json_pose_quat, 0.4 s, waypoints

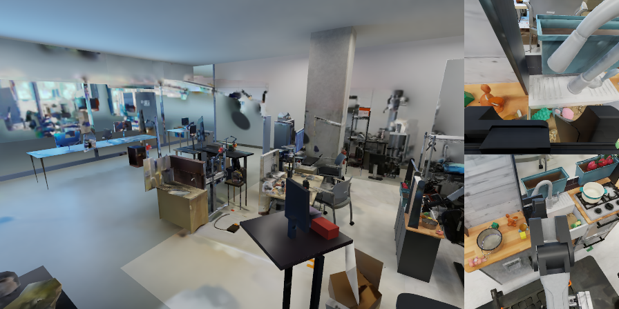R 586 -139 217, 79 -6 -61, -5 -100 4, 60. Camera 1027 2990 1475, 56 -79 -25, -81 -58 0
{"arm": {"position": [0.586, -0.139, 0.217], "rotation": [0.026, 0.898, -0.013, 0.439], "gripper": 0.060}}

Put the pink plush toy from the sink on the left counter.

{"arm": {"position": [0.565, -0.237, 0.142], "rotation": [0.062, 0.904, -0.012, 0.423]}}
